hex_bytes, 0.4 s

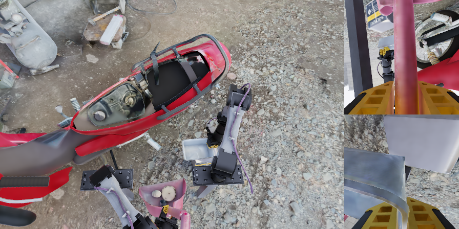R 246 1201 428, -28 89 -36, 93 35 13, 6. L 6 1058 75, 24 48 84, -93 -12 34, 23. Camera 1496, 1 88 47, 100 -1 0

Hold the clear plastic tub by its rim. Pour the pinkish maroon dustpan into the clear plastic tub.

7773DD8957FA7DB781FFF49281457F79B86B782FFF
